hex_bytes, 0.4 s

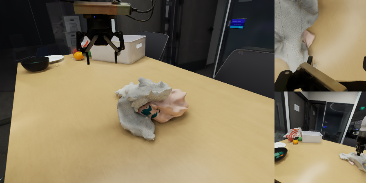R -125 159 515, -4 99 -10, -97 -6 -22, 88. Camera 344, -2 46 89, 100 3 0

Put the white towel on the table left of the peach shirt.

74158A8D385178763E000
